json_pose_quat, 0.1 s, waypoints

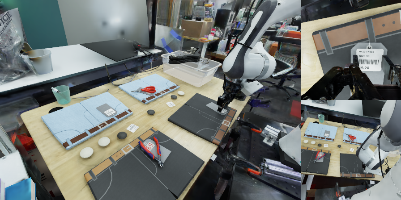R 298 -141 36, -1 0 -100, 36 93 0, 42. Camera 308 608 481, 42 -71 -56, -83 -55 7
{"arm": {"position": [0.298, -0.141, 0.036], "rotation": [0.003, -0.185, -0.983, 0.000], "gripper": 0.042}}

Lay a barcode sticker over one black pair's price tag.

{"arm": {"position": [0.301, -0.142, 0.031], "rotation": [0.001, -0.179, -0.984, -0.003], "gripper": 0.001}}
